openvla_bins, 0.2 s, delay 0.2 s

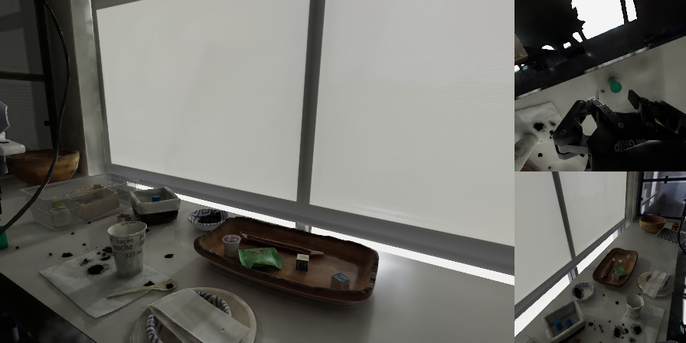R -715 121 777, -2 98 19, -63 -16 76, 64. Camera 419, 3 -97 -23

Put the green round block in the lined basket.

128 128 129 128 127 127 186
